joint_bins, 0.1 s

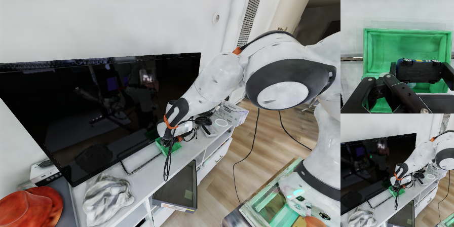R joints 59 53 -27 -107 45 158 -9, 547 309 72, 11 2 -99, -18 98 0, 67. Camera 49 577 684, 74 -40 -54, -47 -88 2

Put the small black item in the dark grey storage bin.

127 128 129 128 126 129 130 80
